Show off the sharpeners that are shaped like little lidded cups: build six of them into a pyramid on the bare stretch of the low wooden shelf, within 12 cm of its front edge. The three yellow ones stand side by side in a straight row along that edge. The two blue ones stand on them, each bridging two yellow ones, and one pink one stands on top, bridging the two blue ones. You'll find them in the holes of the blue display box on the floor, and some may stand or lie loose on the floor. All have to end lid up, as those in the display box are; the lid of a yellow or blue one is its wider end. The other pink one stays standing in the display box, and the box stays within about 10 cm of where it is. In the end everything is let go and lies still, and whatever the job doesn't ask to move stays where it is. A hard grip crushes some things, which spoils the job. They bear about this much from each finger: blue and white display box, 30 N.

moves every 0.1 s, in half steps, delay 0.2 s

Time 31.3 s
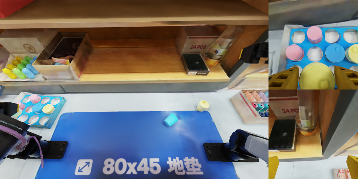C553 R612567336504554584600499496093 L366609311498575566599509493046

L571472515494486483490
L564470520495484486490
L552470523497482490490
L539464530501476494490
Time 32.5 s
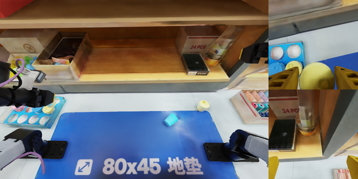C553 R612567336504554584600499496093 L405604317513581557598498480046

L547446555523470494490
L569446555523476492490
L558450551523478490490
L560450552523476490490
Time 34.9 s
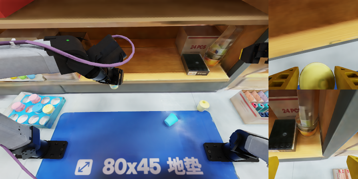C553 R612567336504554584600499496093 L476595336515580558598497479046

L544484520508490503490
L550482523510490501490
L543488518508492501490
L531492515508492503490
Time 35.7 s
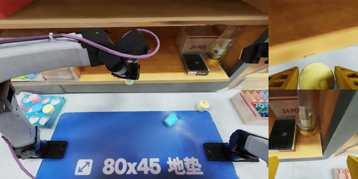C553 R612567336504554584600499496093 L492593340517579559597496478046

L517496512508492503490
L519494512510492503490
L517494512510492503490
L509494511510492503490
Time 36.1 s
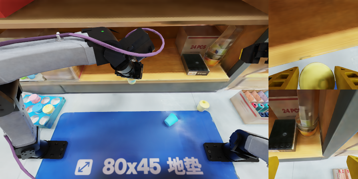C553 R612567336504554584600499496093 L495593341516579559597496478046

L503496510508490503490
L501494510508490503490
L503494510508490501490
L503496510510490501490
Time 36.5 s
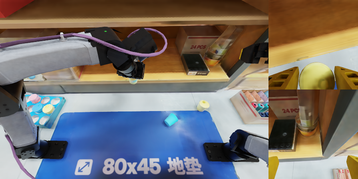C553 R612567336504554584600499496093 L496593341516579559597497477046

L501498508508492501490
L501496506506494501490
L501496506
L500496504
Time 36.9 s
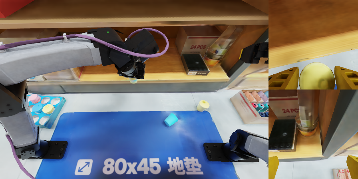C553 R612567336504554584600499496093 L497593342514578561598498480046

hold
hold
hold
L505504529
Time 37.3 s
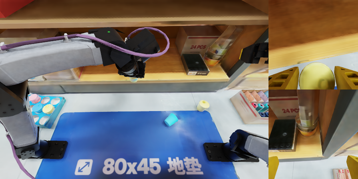C553 R612567336504554584600499496093 L497592343513577563598498482046

L509508553500498500490
L509508557
L504514561
L503512556
L508508547
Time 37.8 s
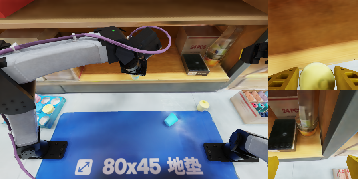C553 R612567336504554584600499496093 L499593347513576563599497484046

L510512539
L513512533496506498490
L515512530496506498490
L514514521496506496490
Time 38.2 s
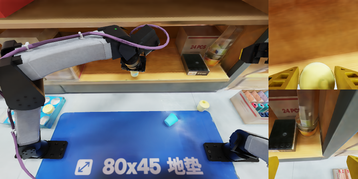C553 R612567336504554584600499496093 L498595354509576564599500486046

L509516515496506496490
L507516511496506496490
L507520511496506496490
L507524511496506496490
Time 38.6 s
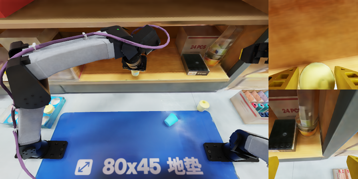C553 R612567336504554584600499496093 L499596356509576564599500486046

L505522511496506496490
L505518511498506496490
L505514509499506494490
L505510509499506494490
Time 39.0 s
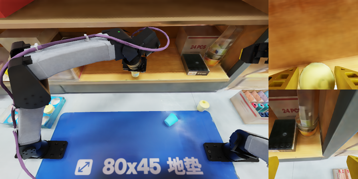C553 R612567336504554584600499496093 L499598356509577563599501485046

L503504508499504494490
L503498508499504494490
L503498508499504494490
L503498508499504494490
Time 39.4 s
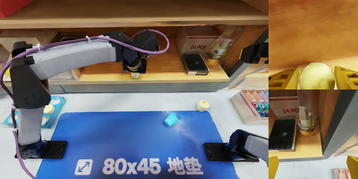C553 R612567336504554584600499496093 L499600357509577563599501485046

L503498508499504494490
L503498506499504494490
L502498502498504496490
hold
hold
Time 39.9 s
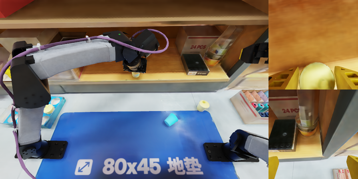C553 R612567336504554584600499496093 L499600358511577563599499484046

hold
hold
hold
hold
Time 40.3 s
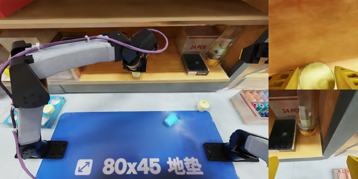C553 R612567336504554584600499496093 L499600358512577563599498483046

hold
hold
hold
R500500500500500500479 L498498498500500500527
R500500500500500500479 L498498498500500500527
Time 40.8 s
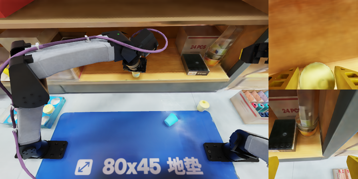C553 R612567336504554584600499496093 L499600358512577563599498483046

R500500500500500500489 L498498498500500500523
L498492502
L498490502
L498490502
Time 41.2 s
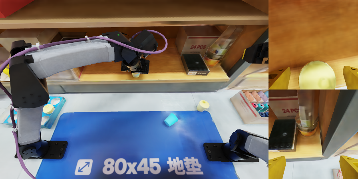C553 R612567336504554584600499496072 L499601357512578561598498483072

R487526489500490498500 L497490486
R474550478500478498500 L497492470
R476544480500478496500 L497494472
R474536478506470497500 L498494460
R470538475509462495500 L495498447
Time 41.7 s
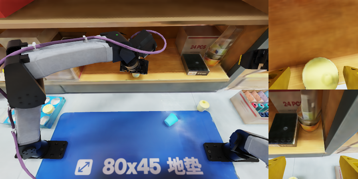C553 R610573334501557582600500499072 L498601356512578561598499482072

R472540477506466497500 L494498455
R468534477508462497500 L482494452506490497500
R468532477508460497500 L469494449509482495500
R470538473506460497500 L459500444508476497500
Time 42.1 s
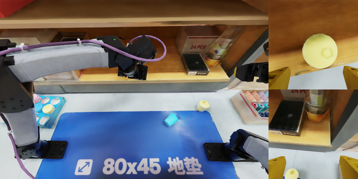C553 R608581330491557581599499511072 L496601347512579560598500480072

R468542473504458498500 L453498447511472495500
R465544471504456500500 L440504450511468495500
R465548467502456502500 L422512453508466499500
R466534473502464502500 L442506471508472501500
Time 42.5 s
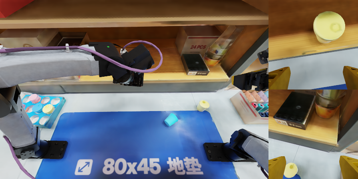C553 R606587326480556581597496526072 L490601338509578562599498488072

R466536473502464504500 L440506474510470501500
R467544471500462504500 L430512473510468503500
R469556465497462506500 L411518466510466505500
R467560463497458508500 L405514467510464505500
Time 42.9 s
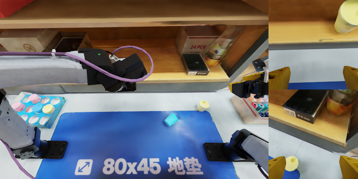C553 R605592323470555578591493540072 L482602332503577564600496500072

R463558460499456508500 L400512473510462505500
R463554460501458508500 L402514475509462507500
R462552458503458508500 L400516479511460509500
R462552458503460510500 L397518482511460511500
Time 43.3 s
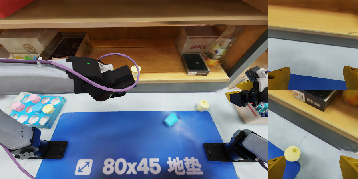C553 R604602319459558570584494554072 L469605326494577564599495515072

R463550460503462510500 L397516484511460511500
R463542464503466510500 L395514484511460511500
R465534467505470511500 L391512486511460511500
R467530469503474512500 L393512488511462513500
